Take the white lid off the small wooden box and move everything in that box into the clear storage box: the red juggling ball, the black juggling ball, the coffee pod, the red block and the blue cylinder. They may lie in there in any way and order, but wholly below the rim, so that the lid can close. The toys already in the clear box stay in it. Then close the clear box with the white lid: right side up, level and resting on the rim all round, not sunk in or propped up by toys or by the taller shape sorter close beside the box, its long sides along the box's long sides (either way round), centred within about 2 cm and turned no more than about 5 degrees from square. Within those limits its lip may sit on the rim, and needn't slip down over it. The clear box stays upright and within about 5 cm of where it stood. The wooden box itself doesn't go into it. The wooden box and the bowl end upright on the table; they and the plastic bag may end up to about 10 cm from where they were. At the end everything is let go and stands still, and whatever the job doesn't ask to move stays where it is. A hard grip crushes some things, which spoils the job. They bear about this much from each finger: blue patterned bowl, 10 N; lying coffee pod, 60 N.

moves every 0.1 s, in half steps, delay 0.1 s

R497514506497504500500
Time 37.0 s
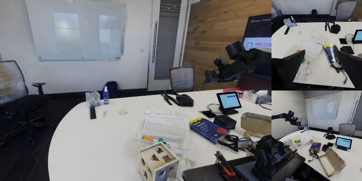C520 R609553432478564574596502528086

R493528510493506498500
R485562522483516497490
R479588533476526495490
R473614544470532495489
R469626549468534495494
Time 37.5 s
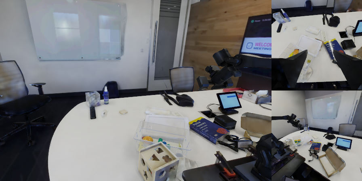C520 R606567437489574567599502515072

R470632550466536493487
R469628549466536493500
R472628549466536493484
R472630549469534493494
R480632549476526495491
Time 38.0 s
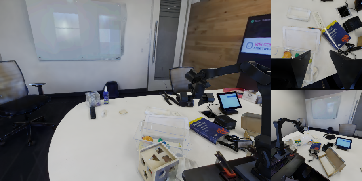C520 R599600449512590542599495484046

R490632548480522497500
R504620543487512498500
R514610536494504500500
R513576526
R508548514
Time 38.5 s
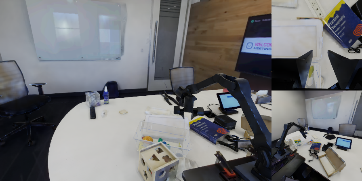C520 R599630458519594529595490472041

R501520507
R503506503
hold
hold
hold
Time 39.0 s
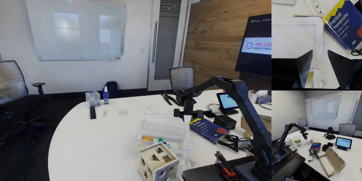C520 R600634459519594529595490472041

hold
R500510503
R503524506
R507542510
R510554513501498499500
R510548513
R507536510
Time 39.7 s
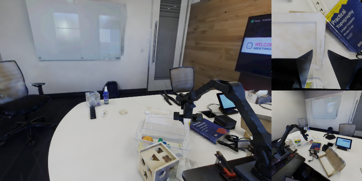C520 R601642461518594530596490473041

R505528509
R504526507
R503514506
R503504503
R500502500500500500460
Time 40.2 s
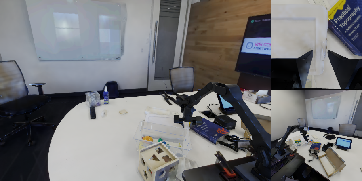C520 R603648463519594530596490473041

R500502500500500500460
R499502501500500500474
R500500500500500500478
R500498500500500500478
R500502500499500499478
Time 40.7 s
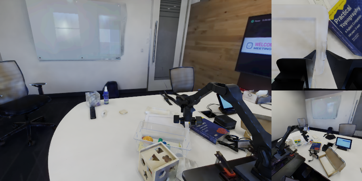C520 R602648463518594530596490473023

hold
hold
hold
hold
R503488509
R504478519
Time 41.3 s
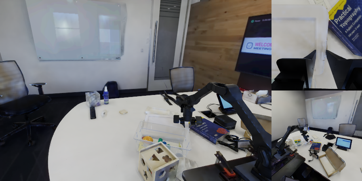C520 R602648463519594529596489473023

R522464529493506510490
R536458532485512517490
R569468518475528526490
R592482501469540532490
R605496483478556526490
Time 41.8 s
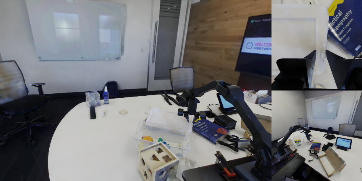C520 R613641469510598515592497461023

R607500474487564518490
R604504468493568510490
R601502468496568507490
R600504466497568506490
R599504468497570506490
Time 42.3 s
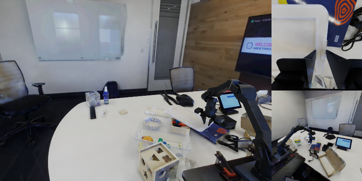C520 R639641461503600502556500417023

R583510474498558504490
R567516478498546504490
R534522490500524503490
R513526496500510500490
R499516501
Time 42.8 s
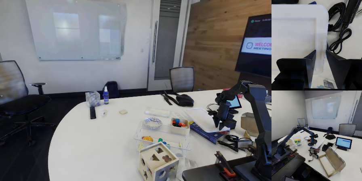C520 R655645456501600499520499402023

R497506500
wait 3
R500506503
R501516501
R501520501
R503520500
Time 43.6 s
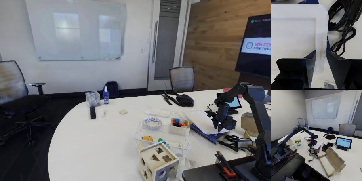C520 R655648456501600500520499402023

R500520500
R500518500
R500512500
R501504499
R500500500499500501514
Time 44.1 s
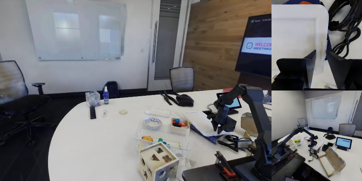C520 R655652456501600500520499402023

R501496499499500501506
R500494500501500501514
R501492499
R501494499500500500505
hold
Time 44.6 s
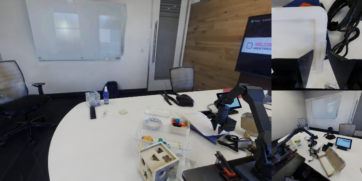C520 R655651456501600500519500402037

hold
hold
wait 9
R500484500
R500470500
R490452504500492497500
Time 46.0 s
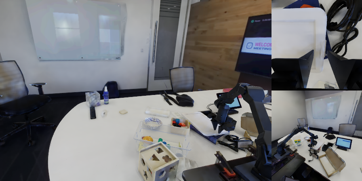C520 R655649456501600500519500402036

R479440506500486494500
R443452515500464489500
R416470521501446483500
R396486527502434479500
R390490529501430477500
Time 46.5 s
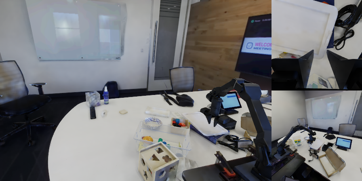C520 R642639460509600502547497412036

R392496531502430476500
R389502531502428476500
R389508531502428476510
R390508532502430476510
R402510527502436479511
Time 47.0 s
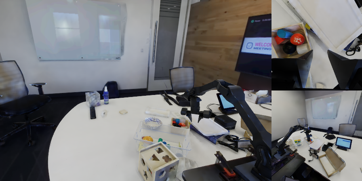C520 R614639468523596514589485456044

R412510523501442480500
R440508518500462486505
R461506512500476492500
R484502504500490497500
hold
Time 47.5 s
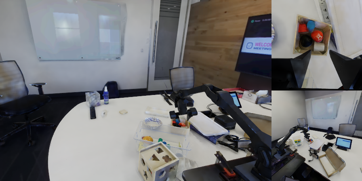C520 R598641472526594524596475491051

hold
hold
hold
R504512502500504497500
R508526503499508496500
R513544505499508496500
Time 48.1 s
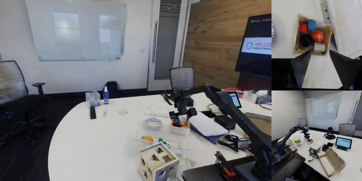C520 R598643472528593524596474491051

R515554505500506494500
R515550505
R514540503
R510528502
R508526500
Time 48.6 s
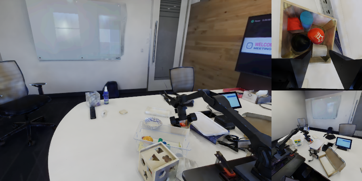C520 R602654473531592523595471487051

R506514500
R503508500
R501504499499500501494
R501502499499500501494
R500502497500500500488
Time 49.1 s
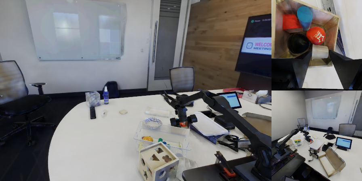C520 R603656473531592522595471487047

R500500500500500500488
R500502500500500500494
R501502501500500500488
R501500499500502500494
R500500500500500500494
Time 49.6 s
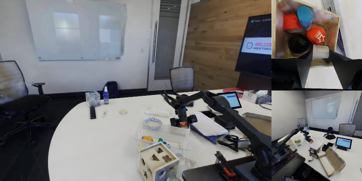C520 R603656473531592523595471487041

R500500500500500500494
R500500500500500500504
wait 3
R499484501
R499470499
R496438501
R494418503
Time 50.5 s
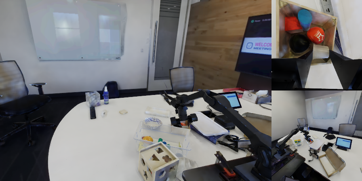C520 R603652473531593522595471488041

R487412493
R478414480
R456418448498500504500
R442422420497498508500
R428442400498498510500
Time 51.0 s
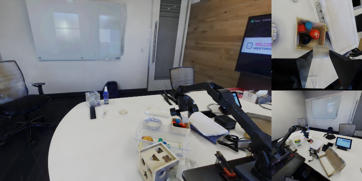C520 R597631467530593522595472488041

R421460393498500510500
R423486397498500510500
R428502406498500510500
R451508433
R469504458
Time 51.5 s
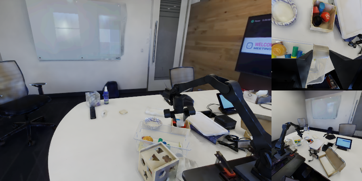C520 R579625442523595520597479489041

R486502483
R495500494
hold
hold
hold
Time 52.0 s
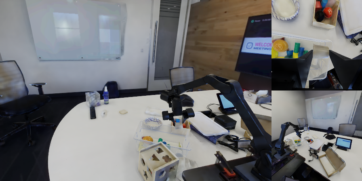C520 R576625439523595520597479488041

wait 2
R499512501
R497526503
R496562501
R494590503
R494604503
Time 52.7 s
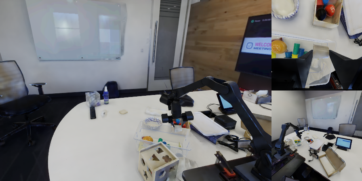C520 R576633439523595521597479488041

R496606501
R499582501
R500562500
R499540501
R500532500
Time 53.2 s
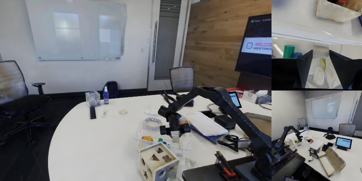C520 R575654439523595521597479488041

R500516500500500500519
R500506500500500500519
R499502499499500501512
hold
hold
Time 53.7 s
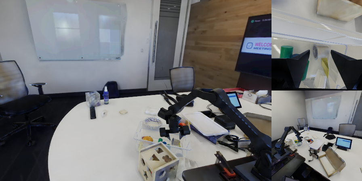C520 R575657439522595521597480488059

hold
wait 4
R500486500
R500472500
R500440500501500501500
R501412499504500502500
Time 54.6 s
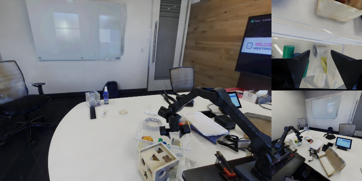C520 R575653439522595521597480488059

R508402514506500503500
R516406529507500504500
R529438566513500507500
R538470593515500510500
R547502615518500510494
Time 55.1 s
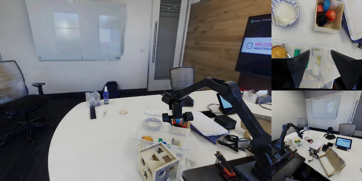C520 R579633448518595527598485487059

R551516622519500512494
R553526623519500512495
R553530623518500510500
R545530609515498510495
R537528595514498509500
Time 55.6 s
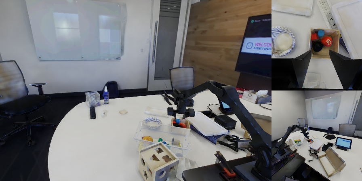C520 R592639478508590542599498485049

R526518566510500505500
R517512542506500503500
R505506517
R501504504
hold
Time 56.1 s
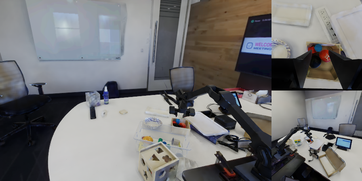C520 R596643490504588547599503485047

hold
hold
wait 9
R500516506499498499500
R498532510497494500500
R497544514
